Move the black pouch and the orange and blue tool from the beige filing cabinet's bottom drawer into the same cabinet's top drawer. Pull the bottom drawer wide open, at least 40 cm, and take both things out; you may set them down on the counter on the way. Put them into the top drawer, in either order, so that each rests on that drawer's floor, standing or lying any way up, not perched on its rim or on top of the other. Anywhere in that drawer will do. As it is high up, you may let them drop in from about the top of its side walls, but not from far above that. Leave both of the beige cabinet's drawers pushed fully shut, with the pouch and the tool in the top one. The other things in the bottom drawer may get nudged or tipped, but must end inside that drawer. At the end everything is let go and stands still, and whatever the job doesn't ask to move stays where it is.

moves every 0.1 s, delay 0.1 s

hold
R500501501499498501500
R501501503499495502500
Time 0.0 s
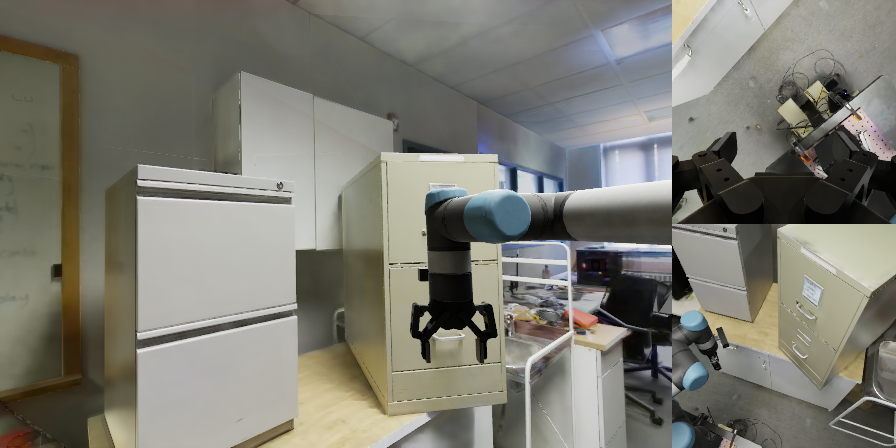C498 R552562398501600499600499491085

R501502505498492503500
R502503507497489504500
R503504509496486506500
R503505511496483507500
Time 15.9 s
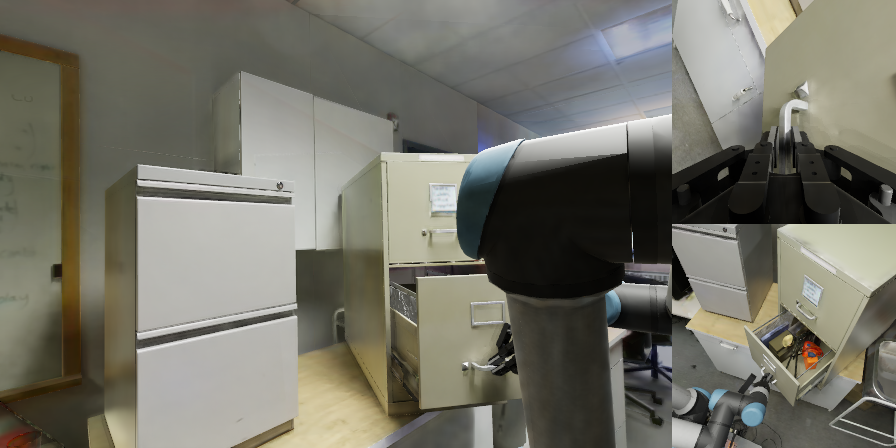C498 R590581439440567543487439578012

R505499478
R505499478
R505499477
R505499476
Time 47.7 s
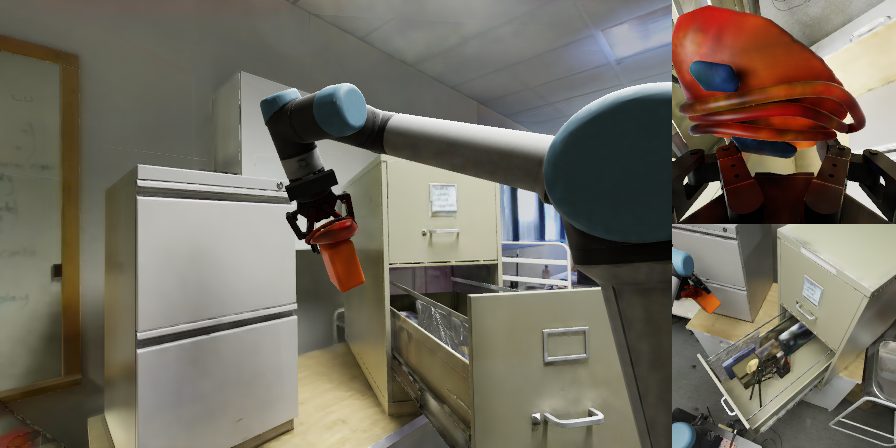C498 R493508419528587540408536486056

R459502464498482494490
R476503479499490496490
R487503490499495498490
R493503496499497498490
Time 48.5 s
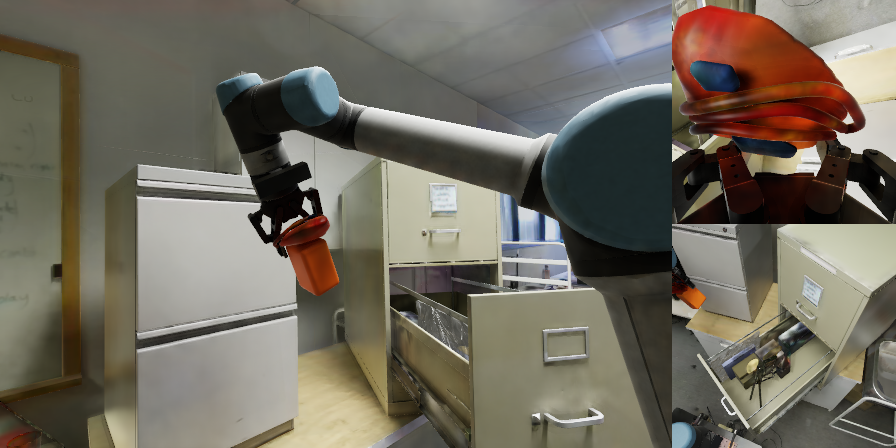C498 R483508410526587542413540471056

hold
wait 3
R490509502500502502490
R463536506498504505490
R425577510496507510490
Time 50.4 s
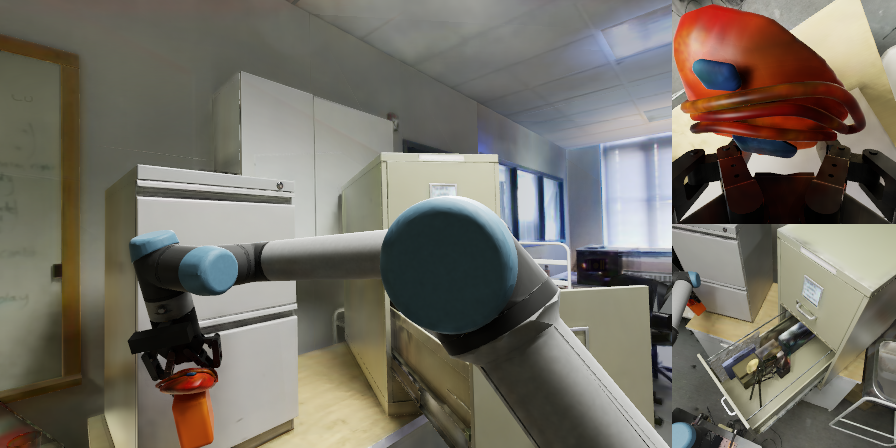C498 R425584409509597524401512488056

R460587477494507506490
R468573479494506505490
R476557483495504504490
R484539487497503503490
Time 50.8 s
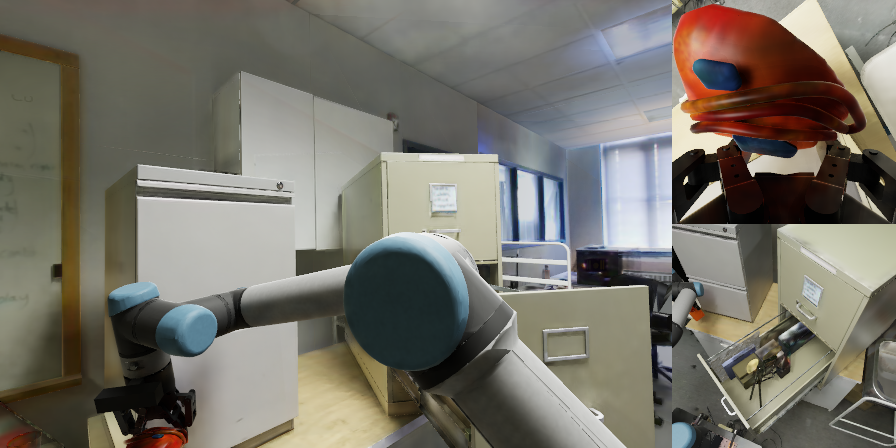C498 R416603405505598519400507493056

R491523492498501502490
R495512495
R497507496
R498504497
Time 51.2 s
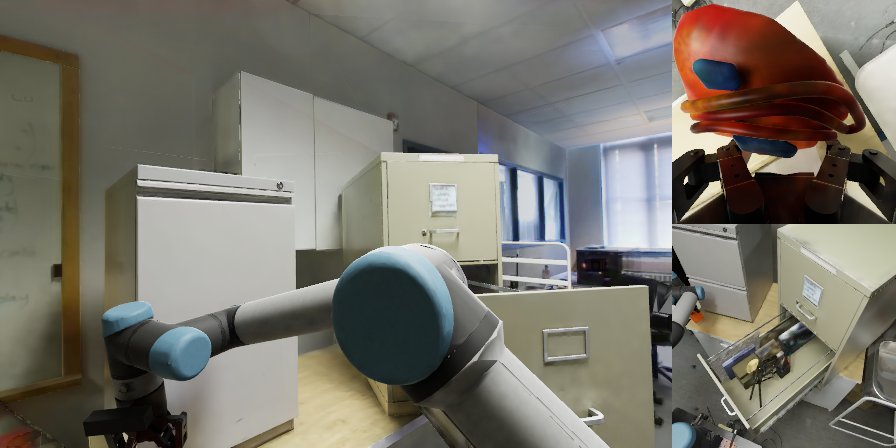C498 R414608403504598518400505494056

R499502497
R500501498
hold
hold
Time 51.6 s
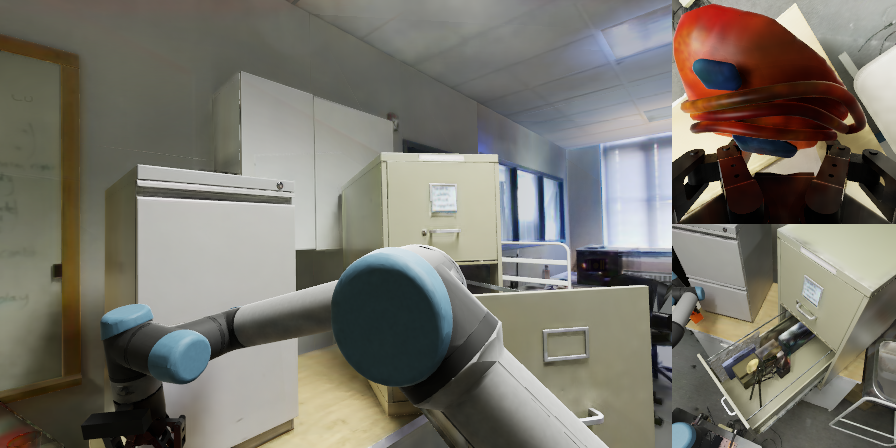C498 R414609403504598518400505494056

hold
hold
R500498501
R500498501
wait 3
R500504501
R499510501502500499490
R499513501
R499516500
R500518499
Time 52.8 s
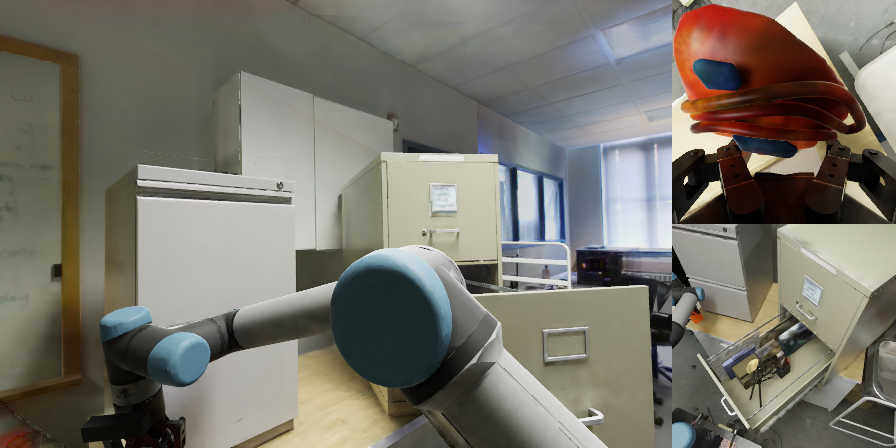C498 R414611403504598519400505494056

R500517499
R500516499
R500513499
R500511499
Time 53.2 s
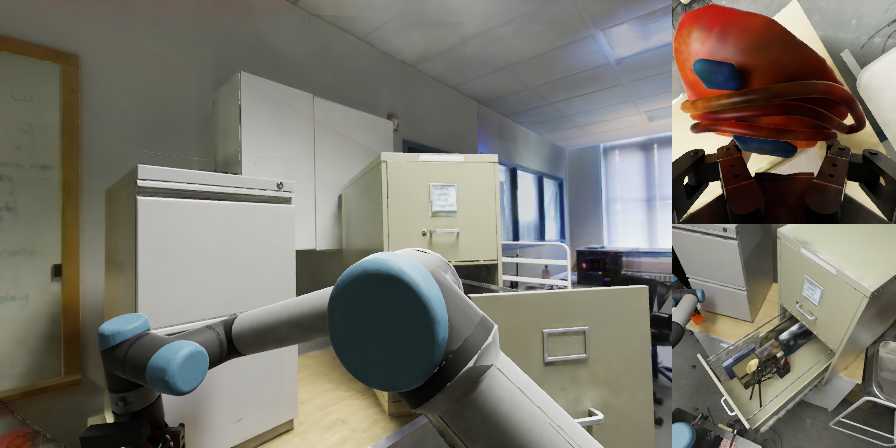C498 R413613403504598519400505494056

R501509499500500499529
R501507499500500499529
R501506499500500499529
R501505498500500499529
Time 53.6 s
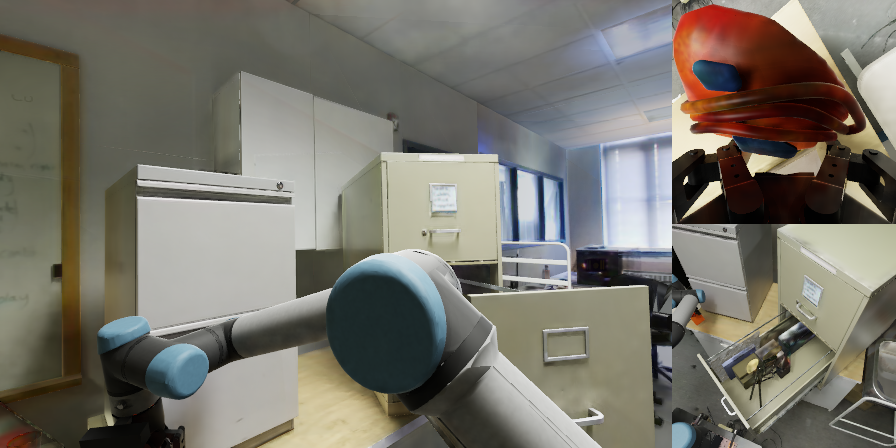C498 R413614403504598520400506494056

R501505498499499500529
R500503498499500500515
R500502499
hold
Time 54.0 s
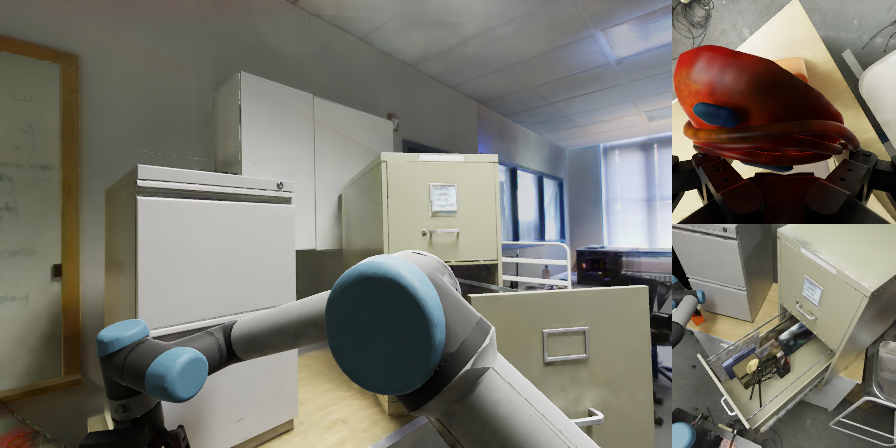C498 R414616403505598519400506494085

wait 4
R500499501
R500499502
R500493501
R500487500
R499481499
R499476498
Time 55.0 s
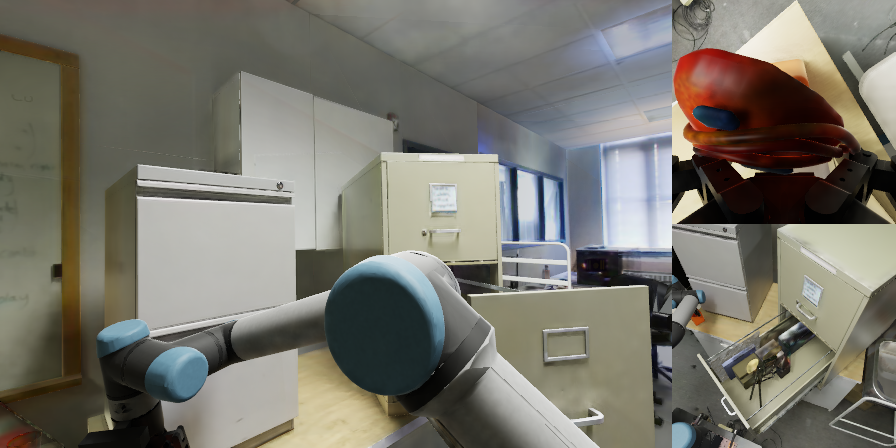C498 R414615402505598518400506494085

R499477498
R499475498
R498474497
R498472496
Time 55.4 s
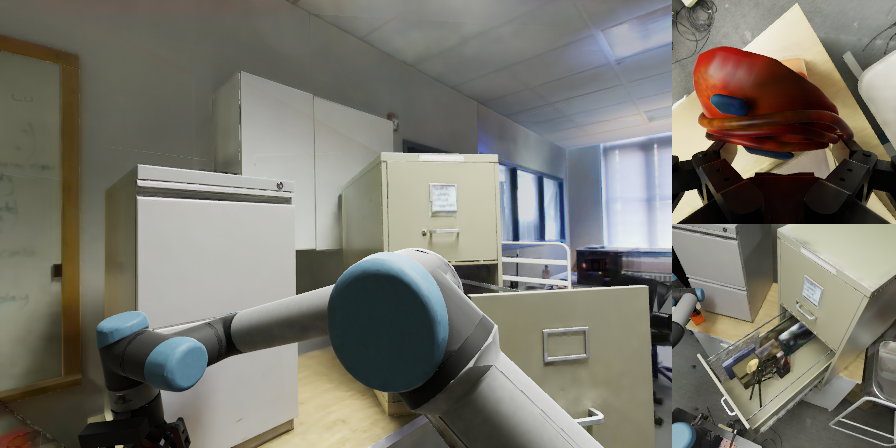C498 R414611402506598518400507494085

R498470496
R498474496
R498473496
R498473495
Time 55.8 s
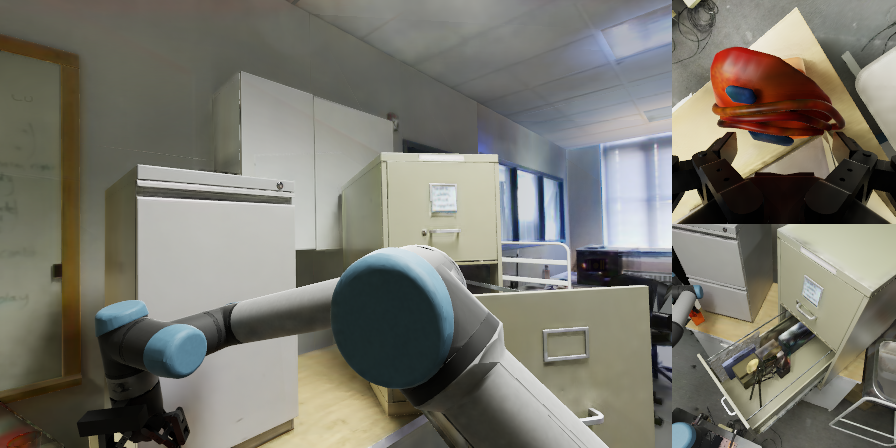C498 R414606402506598518400507494085

R498471495
R498469495
R498473495
R498479496
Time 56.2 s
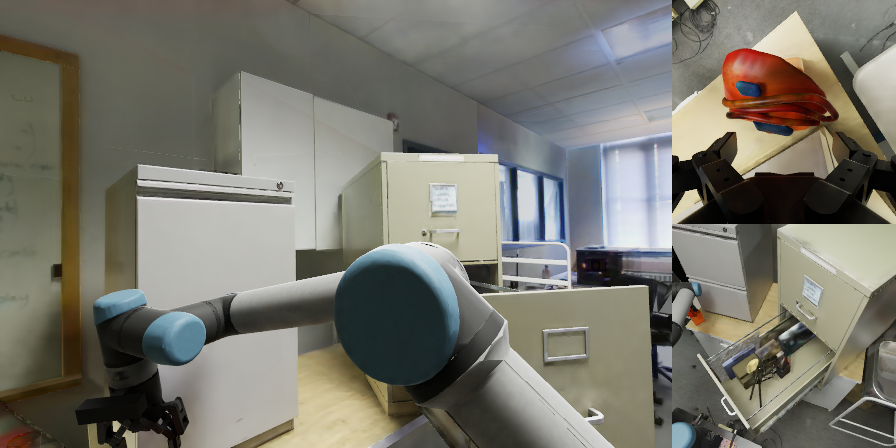C498 R413601401506598518400507494085

R498485497
R498489497
R499491498
R499492498
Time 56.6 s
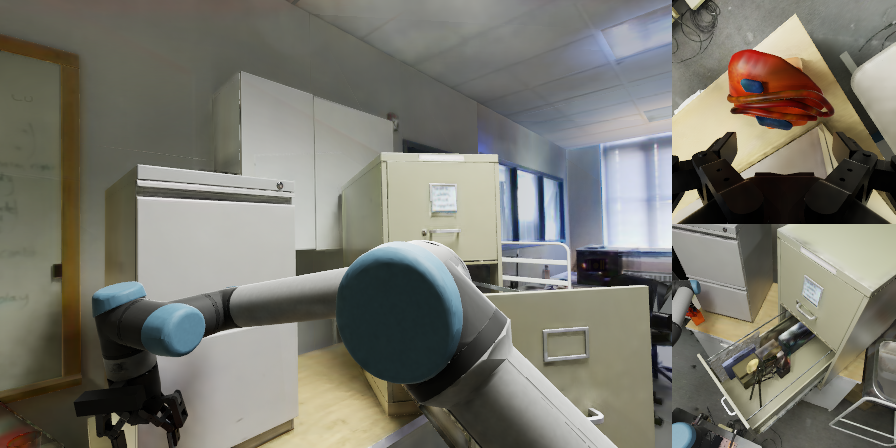C498 R413598401505598518400506494085

R499494498
R499497499
hold
hold
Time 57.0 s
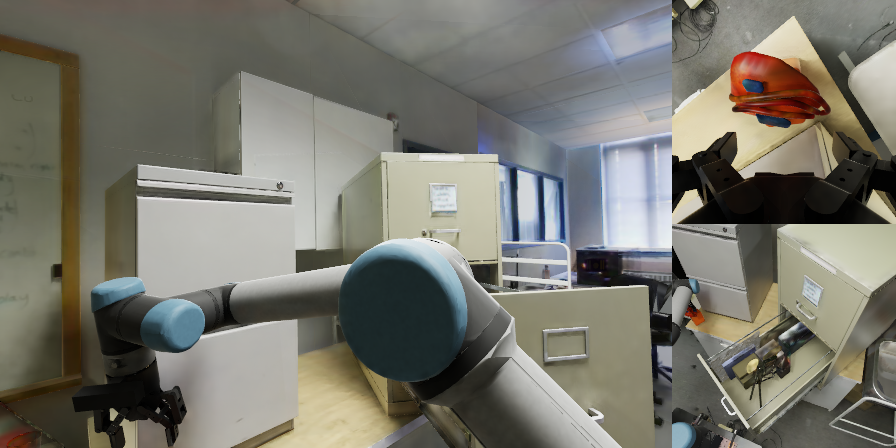C498 R413597400504598519400506494085

R500502501
R501502501
R501502501
R501502501
R501502501
R501502501
R501502500
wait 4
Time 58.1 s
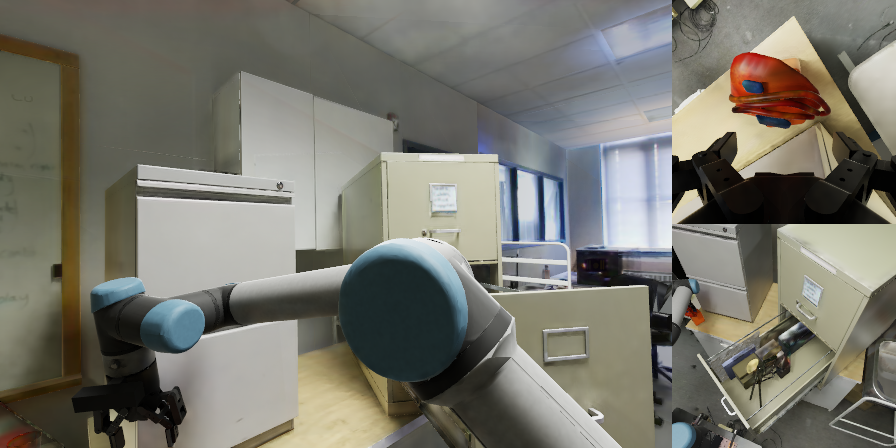C498 R413597400505598519400506494085

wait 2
R508491505500499499500
R530468516497499498500
R565435529493499496500
R606400538489499495500
R595412531490499496500
R574433521492499497500
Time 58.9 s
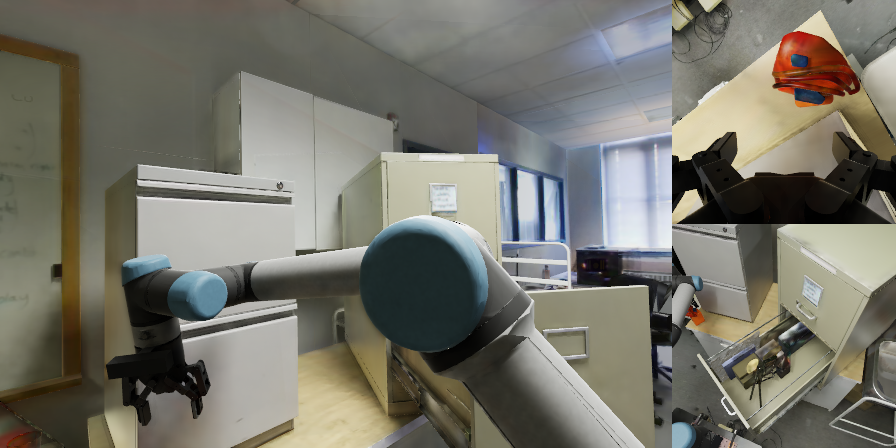C498 R429581408508599513401509493085

R595422516490499497500
R624406508487499497500
R608419505489500498500
R584438501491500499500
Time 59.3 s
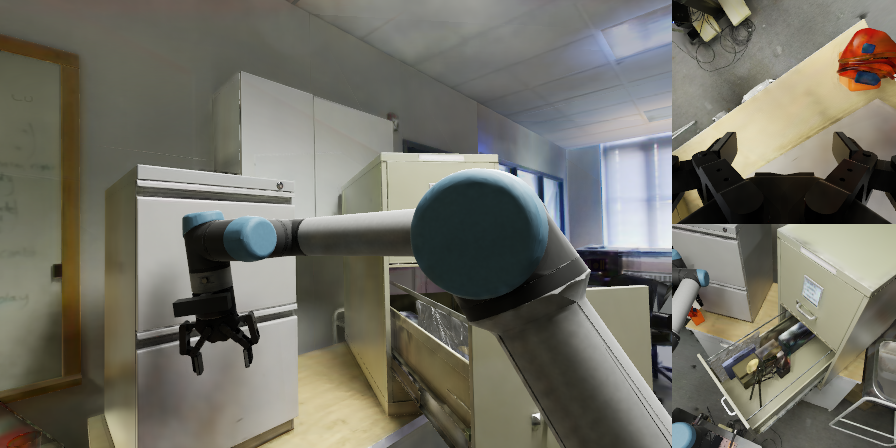C498 R453562412511599505401511491085

R597434491490500499500
R609430480488500500500
R592442481490500500500
R593444474489500501500
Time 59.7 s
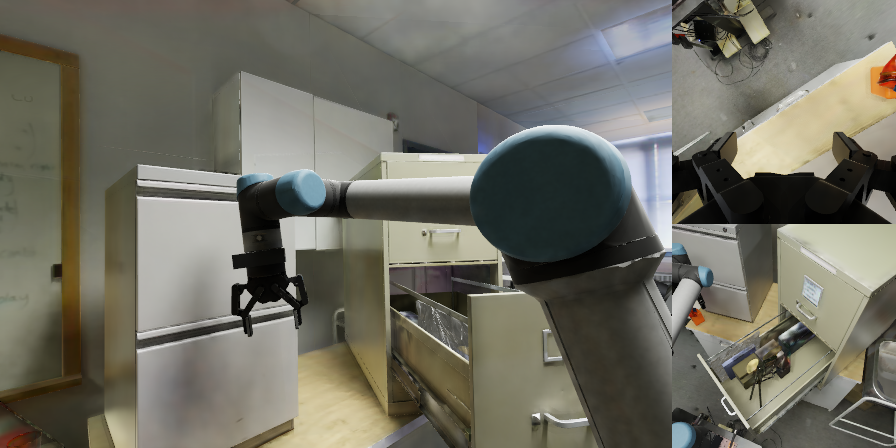C498 R477546410511599496401511490085

R574457476492500501500
R552470481494500501500
R533481487496500501500
R518490492
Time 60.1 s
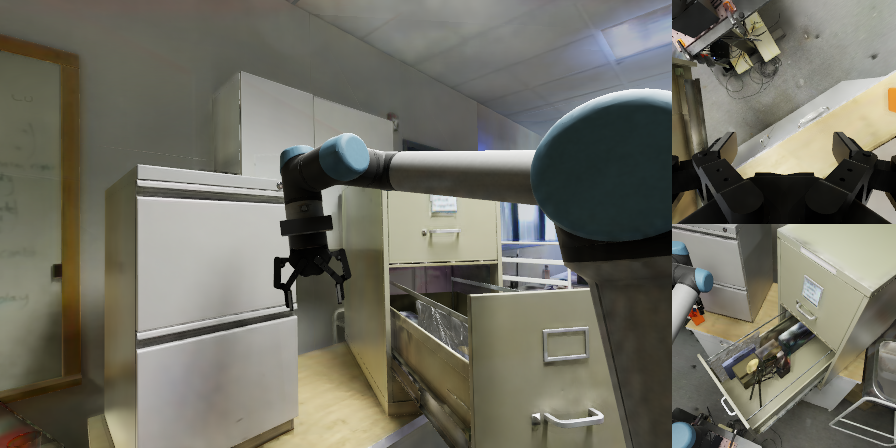C498 R493536405510599490401509490085

R508495495
R504497497
R502499498
hold
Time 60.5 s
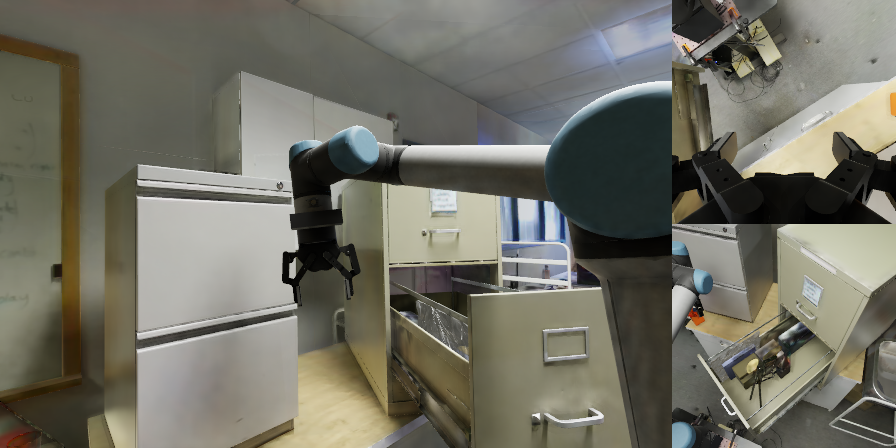C498 R495535404510599489401509490085

hold
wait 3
R502500505500501500500
R511500519499505500500
R526499539498512501500
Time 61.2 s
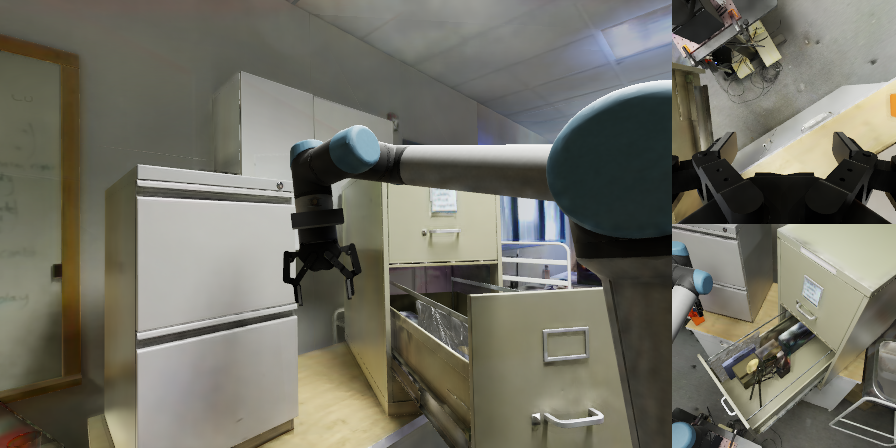C498 R496535405510599489401509490085

R546499562497519501500
R568498583496527502500
R592498599495534503500
R578498581496528503500
